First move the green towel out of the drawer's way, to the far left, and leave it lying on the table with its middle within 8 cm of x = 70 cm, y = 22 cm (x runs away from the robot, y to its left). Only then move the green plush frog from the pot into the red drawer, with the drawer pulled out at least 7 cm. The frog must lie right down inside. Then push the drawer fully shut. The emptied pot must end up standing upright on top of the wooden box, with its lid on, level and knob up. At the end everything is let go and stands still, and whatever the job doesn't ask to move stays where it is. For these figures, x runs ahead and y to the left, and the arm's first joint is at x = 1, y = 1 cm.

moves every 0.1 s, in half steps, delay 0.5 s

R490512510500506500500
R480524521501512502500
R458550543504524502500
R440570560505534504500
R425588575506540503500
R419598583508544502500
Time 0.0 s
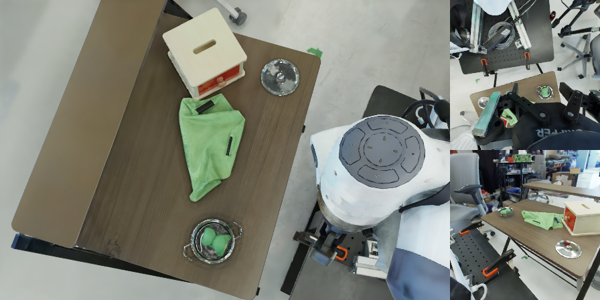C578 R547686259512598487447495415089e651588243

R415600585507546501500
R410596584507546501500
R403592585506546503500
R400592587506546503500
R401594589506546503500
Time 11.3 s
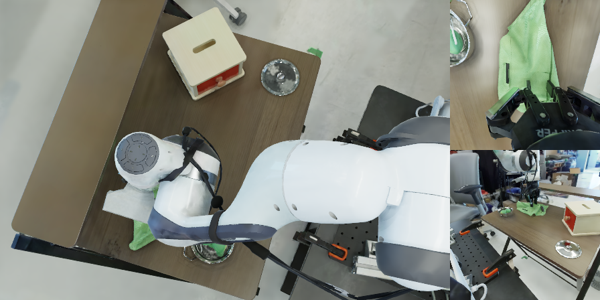C578 R460769288492600502404492527050e567646264

hold
hold
hold
hold
R500480500
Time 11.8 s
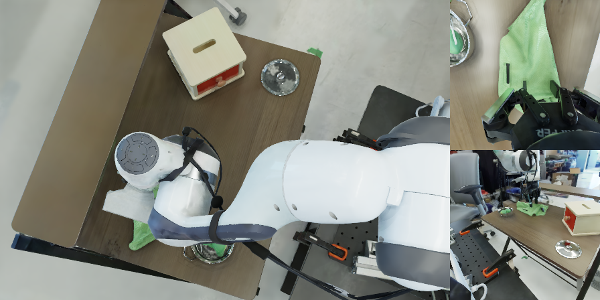C578 R460769288492600502404491527055e567644264

R502460499
R506422506501498502500
R513388511503496501500
R541382536507484501500
R571390561510474501500
R599426584514464501500
R615458600517458502500
R618482603519454505500
R617494601520452507500
R613494594520450507500
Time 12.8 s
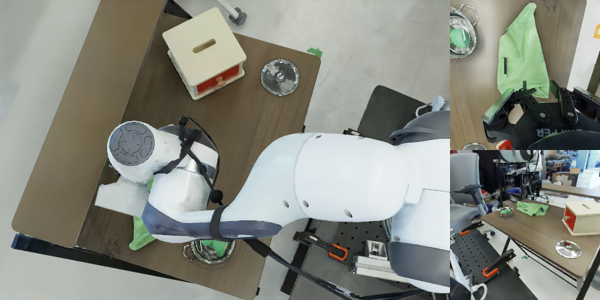C578 R459753292489599503403488521055e571637265

R611490589520450507500
R607484586518450508495
R603482584519450510495
R598482580518450511500
R596482576517450509500
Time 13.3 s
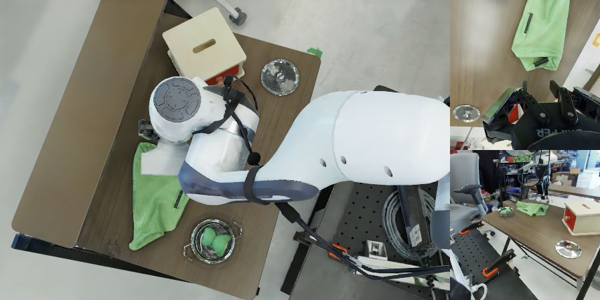C578 R477749315485598510401486493055e580624272

R578484557516458507500
R562482541513466506500
R535482512508476507500
R515484489506484506500
R503484482505490504500
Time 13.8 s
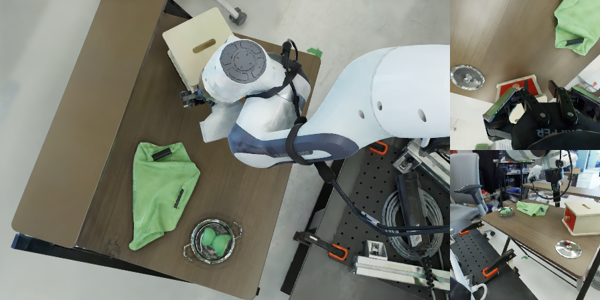C578 R495749336478596516408485463050e588618280

R500486479505492504500
R501486481502494503500
R503486485502496503500
R505488488
R506492494
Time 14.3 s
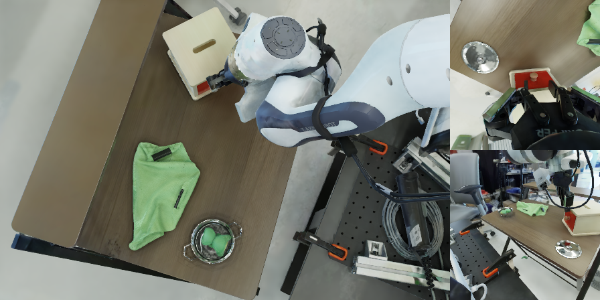C578 R502748343474595516414485451050e594616286

R505496497
hold
hold
R497502502
R497502502
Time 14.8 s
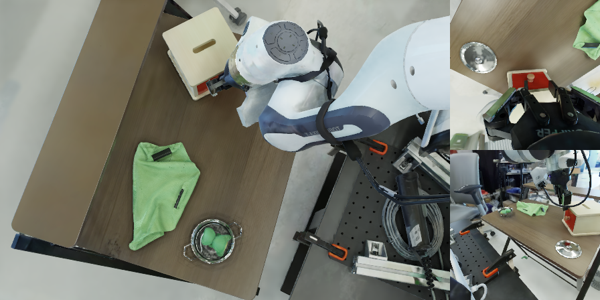C578 R502747341472595517416485449050e595614286

R497502502
R497502502
R497502502
R497502502
R497502502
R497502502
R497502502
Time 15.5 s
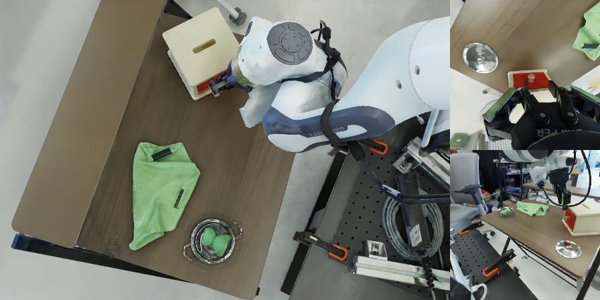C578 R503747341472595517416484449050e596614285

R497502502
R497502502
R497502502
R497502502
R497502502
R497502502
R498504501
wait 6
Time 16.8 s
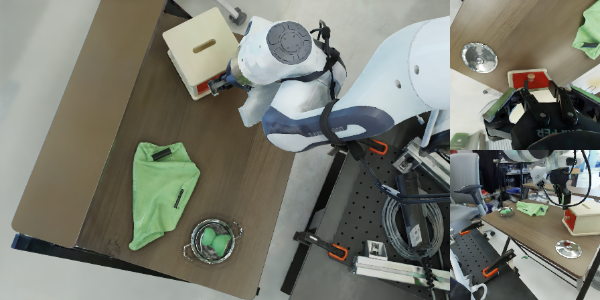C578 R502747341472595517415484449050e596614286

R497518502
R492536507
R488556511500502500500
R483564514
R482562517
R483552519502502503500
R485540518
R487528517
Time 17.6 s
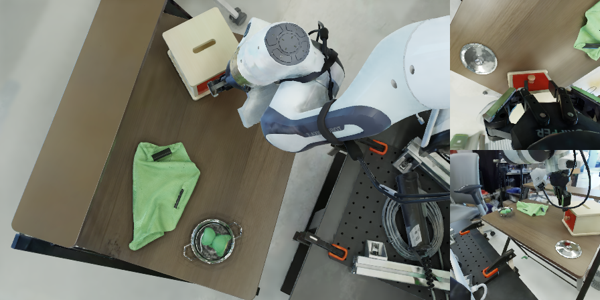C578 R502750341473595516415484450050e594616287

R488522516
R491518517
R493516516
R493518516
R495518515
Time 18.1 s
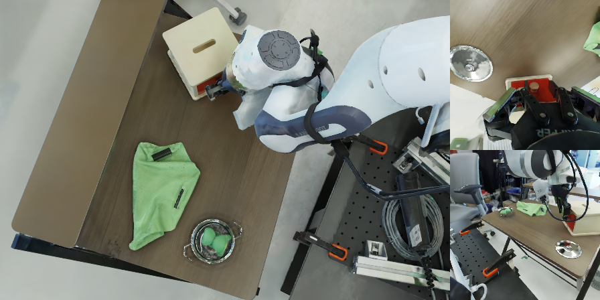C578 R500760343473595515415484450050e590623290

R495512512
R497508511
R497502511
R499500510
R499498507
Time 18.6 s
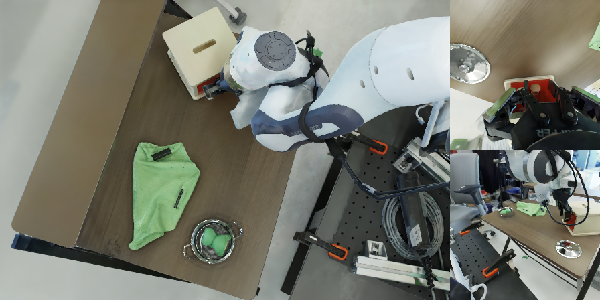C578 R499763344473595516415483451050e588626291

R499500507
R501500506
hold
hold
hold
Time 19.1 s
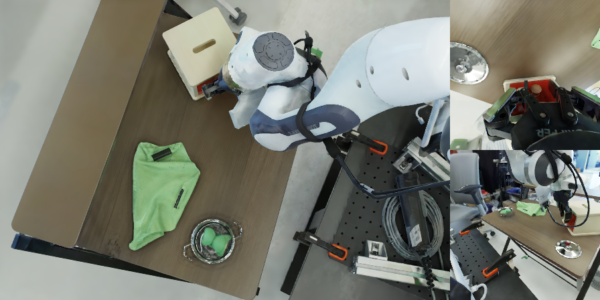C578 R499764345472595516415483451050e588628292

hold
hold
hold
hold
R502500499500500500460
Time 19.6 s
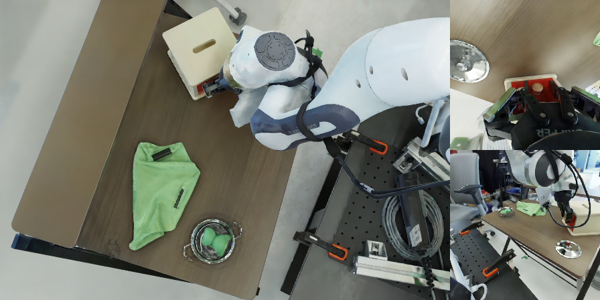C578 R499764346472594517415483451050e588628292

R502500499500500500460
R501500497500500500460
R501500497500500500464
R501500497500500500475
R501500497500500500477
R501500497500500500477
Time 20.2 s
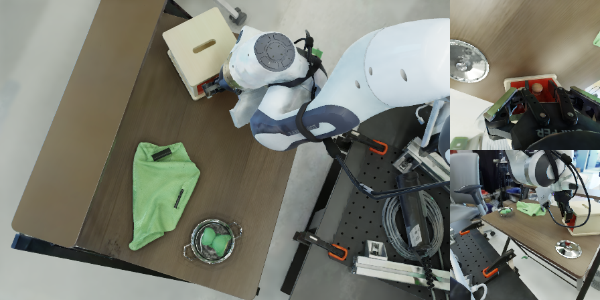C578 R499764346472594517415483451036e587628292

R501500497500500500477
hold
hold
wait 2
R509500483
R517500470
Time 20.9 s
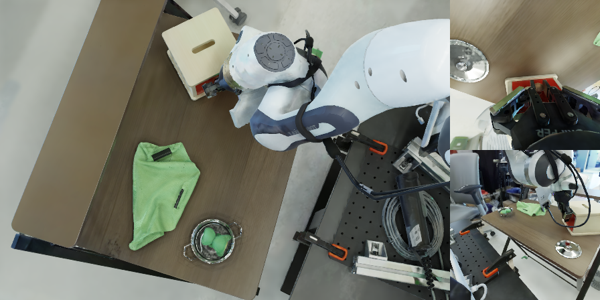C578 R499764346472594517415484451024e587628291

R529500449
R538500433
R545500421
R548500419496504498490
R540498436495504496490
R538498442495504496490
R534498451496504498490
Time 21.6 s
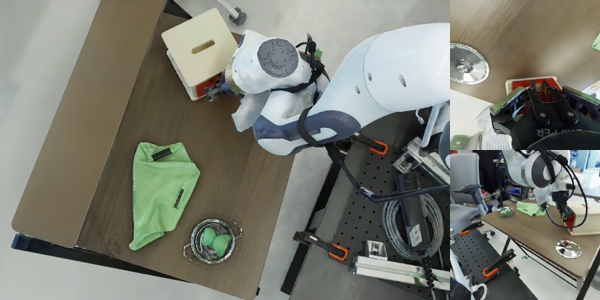C578 R500764342471594518415483449024e587626289

R533500453
R531500457
R528498464496504498490
R525498467496504498490
R523498471496504498490
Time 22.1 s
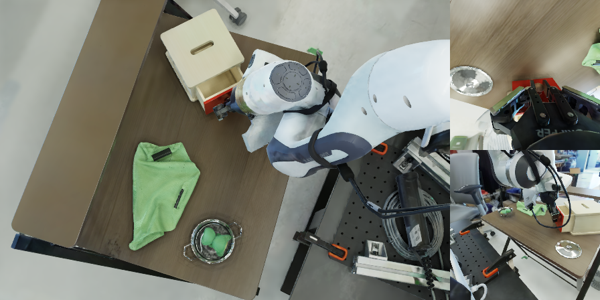C578 R505764332471594518416484449024e587622284

R524498473496504498490
R522498474496504498490
R521498476496504498490
R517498481496506498490
R514498485496506498490
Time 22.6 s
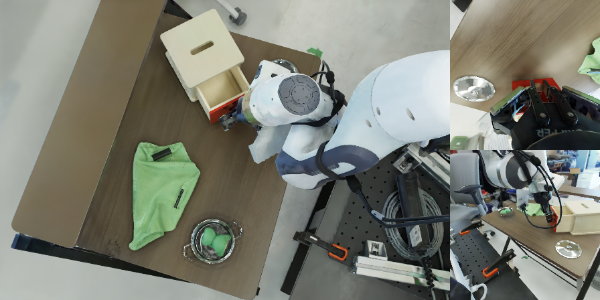C578 R508764327471594518416483449024e587620281

R512498489496506498490
R513498490496506498490
R511498491496504498490
R512498493
R511498496
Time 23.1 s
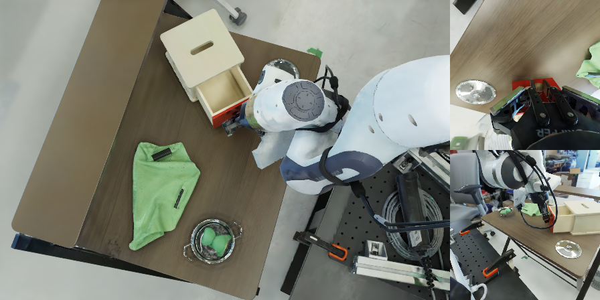C578 R509764324471594518416483449024e587619280

R508498498
R506498499
hold
hold
hold
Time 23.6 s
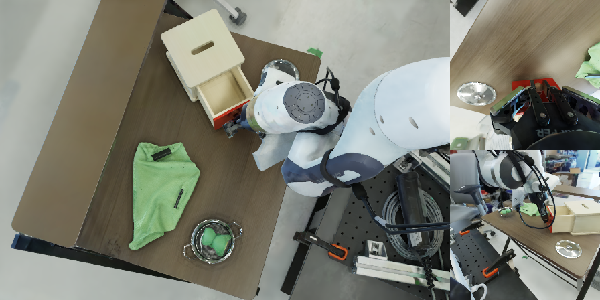C578 R510764323471594517415483450024e587618280

hold
hold
hold
hold
hold
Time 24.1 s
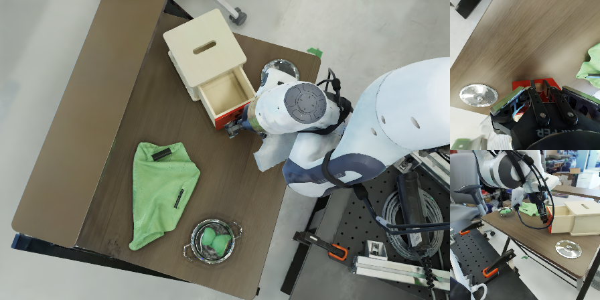C578 R511764323472595517414483451024e588618280

hold
R496498500
R496498500
R496500500501500502516
R496500500501500502516
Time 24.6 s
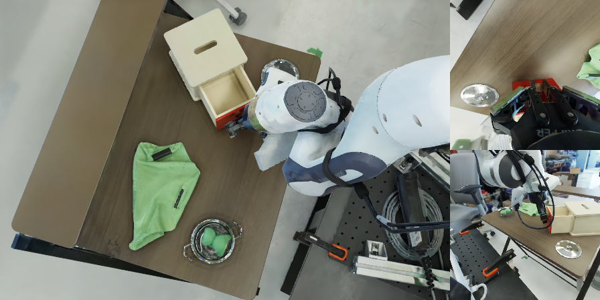C578 R511764323472595516414484451024e588618280

R496500500501500502516
R496500500501500502509
hold
hold
hold
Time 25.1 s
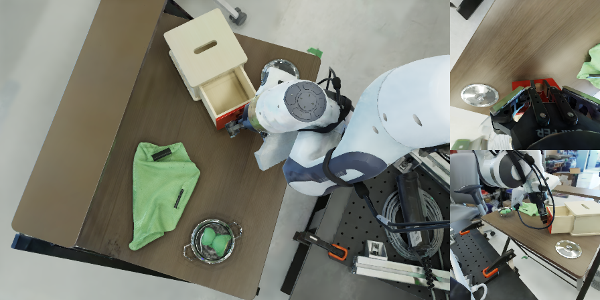C578 R511764323472595516414484451031e588617280

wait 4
R501494495495498496500
R507488489491496492500
R514474471482490480500
R517456461474484471500
R503450429479470471500
R487452401486460476500
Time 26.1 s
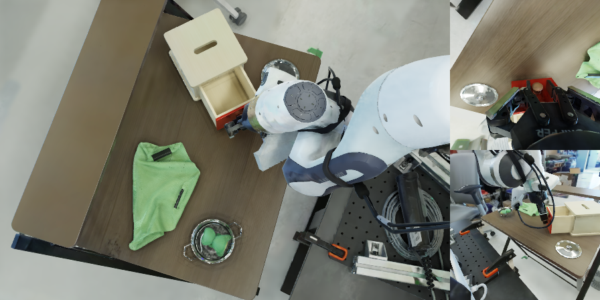C578 R511764323472595516415483451040e589617280

R474468370494452481500
R469484352497450483500
R464492348500448484505
R463494351501448486505
R461490359502446487506
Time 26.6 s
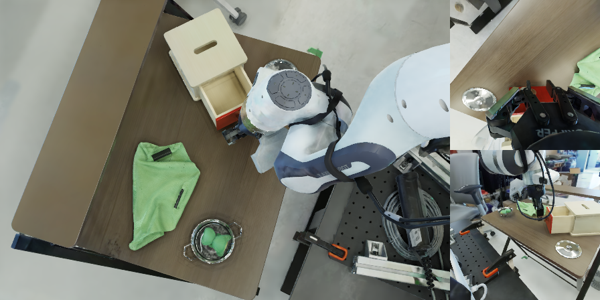C578 R511759313484599503418489444040e593613280

R458490363504446486500
R457492368504448486500
R456494371504450486500
R460500394502458487500
R464504417501464490500
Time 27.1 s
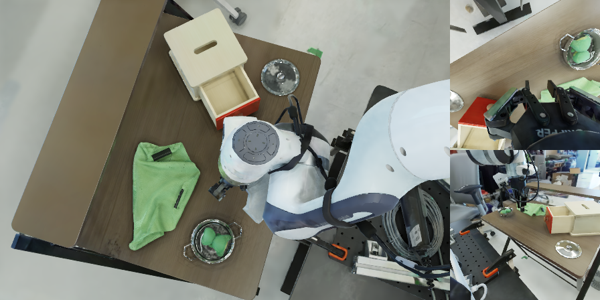C578 R504757279492600499440494420047e591611271

R475508457500476491500
R483510487499484494500
R489510504499490494500
R493510508500492496500
R493508508500494496500
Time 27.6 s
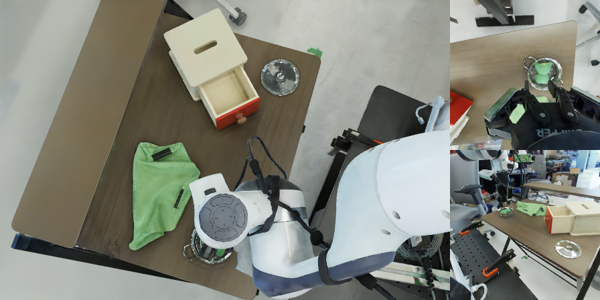C578 R498754256497600500461499408048e587612264

R495506507500494496500
R494504506500496496500
R495504503
R497502499
hold
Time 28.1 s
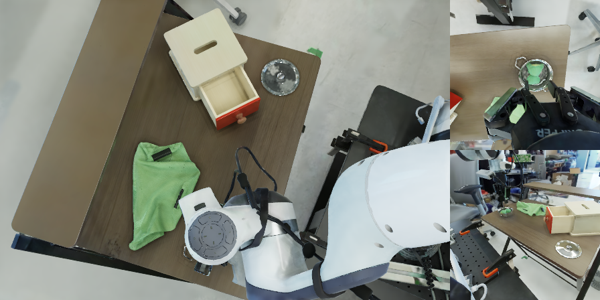C578 R497755254498600500465500406048e586613263

hold
R502498496
R502498496
R501498497
hold
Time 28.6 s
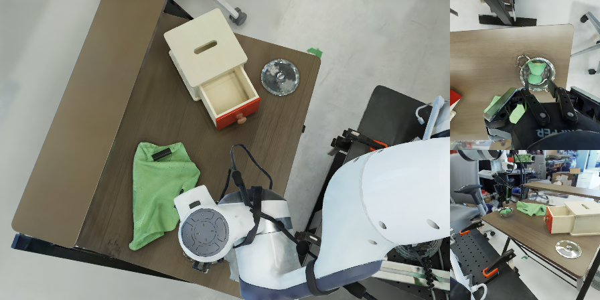C578 R496756255500600500467500406048e584615263

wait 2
R502520496
R503540494
R502558492
R498564492
R491560496
R487550498501500506500
R485536502504500507500
R485528502504500507500
R486524503504500507500
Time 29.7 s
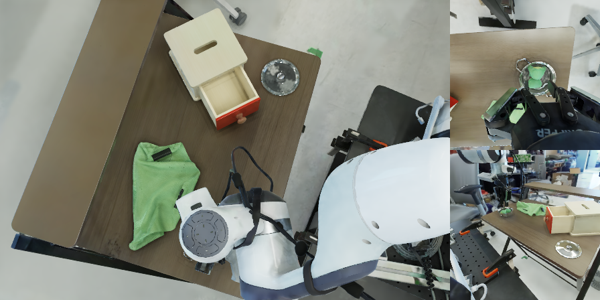C578 R498761253503600499467500405048e583617264

R486524503504500507500
R487526505504500507500
R487528505506500506500
R488526502506502506500
R488520502505502504500
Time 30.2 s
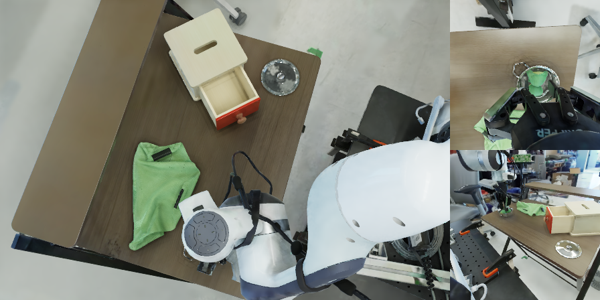C578 R498768253503600498468499405048e579621264

R488514502503502505500
R486508503504502507500
R489506504504502507500
R489506504504502507500
R490506503503502505500
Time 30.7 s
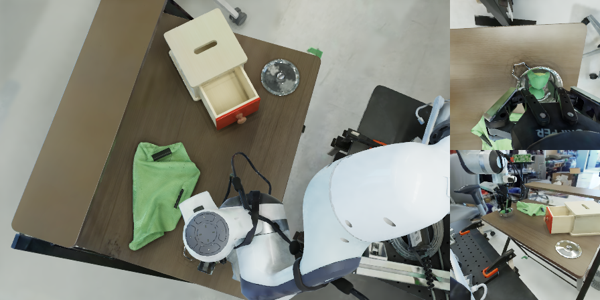C578 R498771253503600498468499405048e578623264

R494506501
R496506500
hold
hold
hold
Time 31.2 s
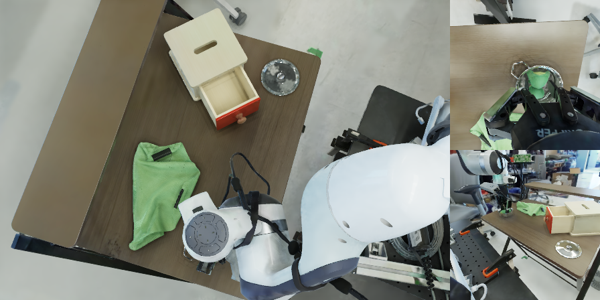C578 R497771253501600498468499405048e577624264

hold
hold
hold
hold
hold
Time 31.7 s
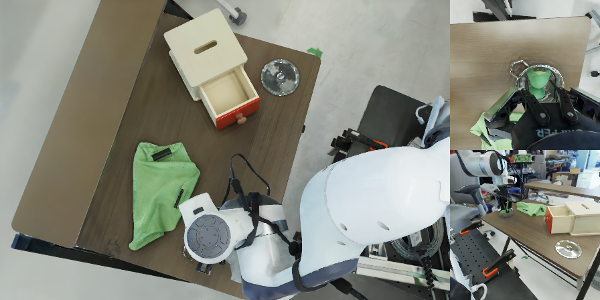C578 R496772253500600499467499405048e577624263

R503498501502500499460
R503498501502500499460
R502498499500500500460
R502498499500500500466
R502498499500500500474
R502498499500500500474
R502498499500500500474
hold
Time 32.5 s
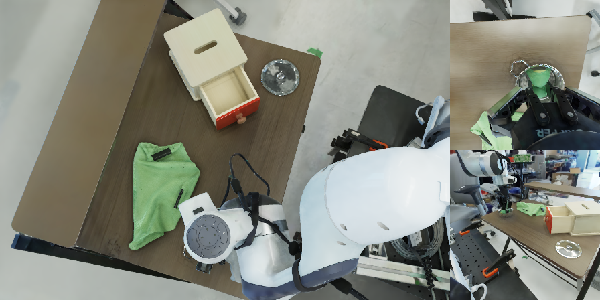C578 R496772253500600499467499405027e577624263

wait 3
R499478498
R496458498
R496422505500504500490
R502392512501508497490
R515374542498520497490
R528366569498528497490
R539390604495534496490
R544416627495536496490
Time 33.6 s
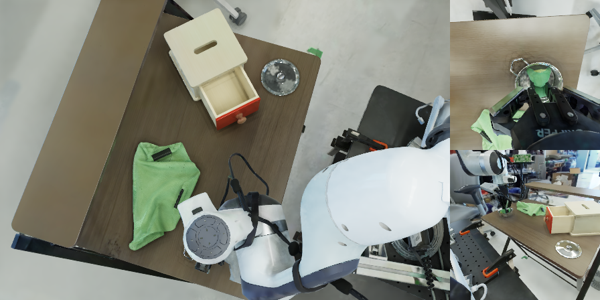C578 R494769254498600500467500405027e579621263

R546450637495538496490
R542474642495536496490
R536486640495536496490
R531490639494536497490
R524488638494534497490
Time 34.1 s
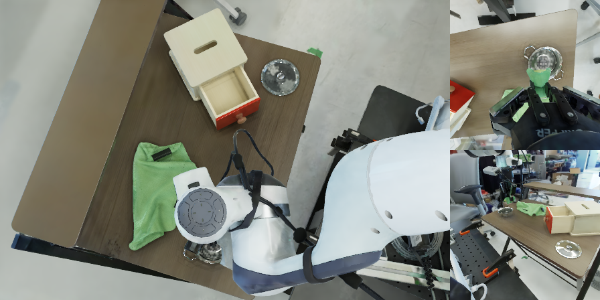C578 R494748268498600502452501412026e587612265

R517486640494534497490
R511488641492534498490
R507492641492534498490
R504498640493534499490
R500502638493534499490
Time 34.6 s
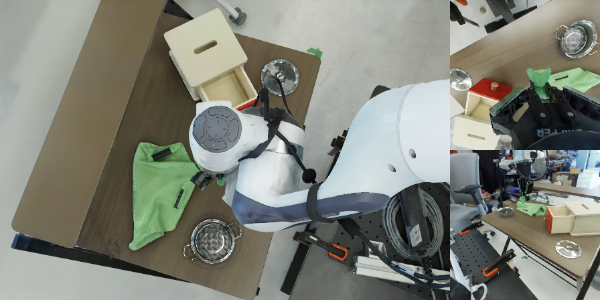C578 R500744298499600503432501426026e593610272

R497506612493528499490
R495508588492522498490
R490510547492514498490
R488510519491508500490
R488510500491504500490
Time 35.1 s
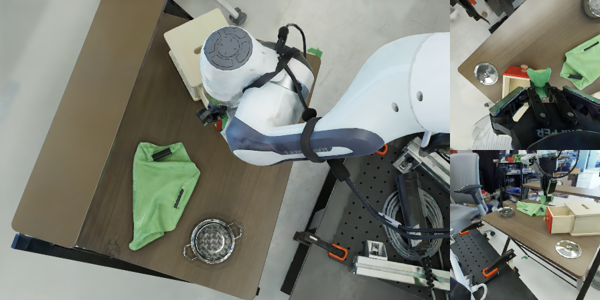C578 R504740328499600503417501444026e594612279

R492510493493504499490
R493508492493502499476
R493508492493502499476
R494506494493502499476
R495506496
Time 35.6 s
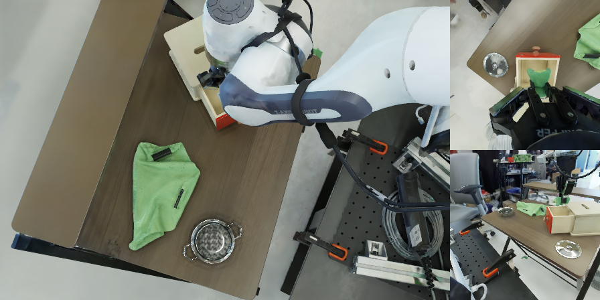C578 R504740339499600503413501451024e592616284

R497504499
hold
hold
hold
hold
